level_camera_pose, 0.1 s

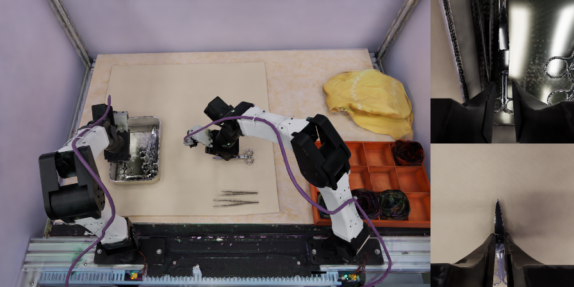R 2 938 465, -34 94 -1, 0 1 100, 10. L -334 939 458, -1 95 32, 100 0 5, 18. Camera 960, -3 88 48, 100 3 0
R501734366466594499500501600010 L417735364499595532600500505018

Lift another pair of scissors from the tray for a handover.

R501736366466594499501501600000 L417735364499595532600500505017
